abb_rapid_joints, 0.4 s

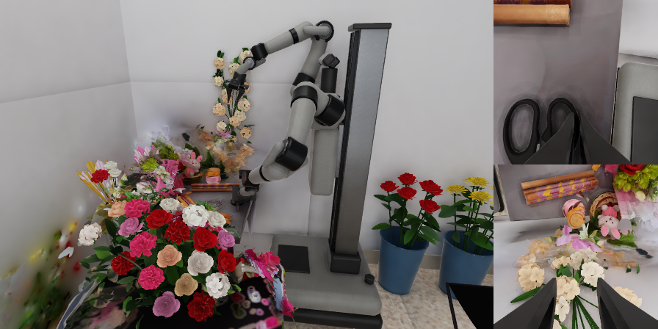R joints -24 162 38 -142 90 14 -49, 394 -148 427, 29 0 -96, 96 0 29, 34. L joints -30 55 -72 -112 19 13 -20, 316 23 14, 12 -69 -71, -98 -17 0, 5. Camera 131 1233 631, 13 -93 -34, -99 -14 0
T_ROB_R: MoveAbsJ [-23.7,162.0,38.3,-141.6,89.6,14.3,-49.0], vmax, fine, tool0;
T_ROB_R: g_MoveTo 33.8;
T_ROB_L: MoveAbsJ [-30.4,55.2,-72.4,-111.7,19.3,13.2,-19.7], vmax, fine, tool0;
T_ROB_L: g_MoveTo 4.9;

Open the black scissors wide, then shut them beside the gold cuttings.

T_ROB_R: g_MoveTo 34.7;
T_ROB_L: MoveAbsJ [-30.8,55.7,-72.5,-112.4,19.6,13.3,-19.8], vmax, fine, tool0;
T_ROB_L: g_MoveTo 15.9;
